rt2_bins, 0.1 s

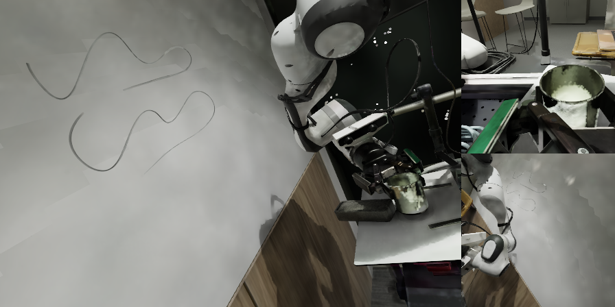R 288 39 113, -43 88 -22, 90 42 -8, 61. Camera 239 607 434, 58 -79 -18, -77 -47 -44

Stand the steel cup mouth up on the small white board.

0 128 128 127 127 129 128 196
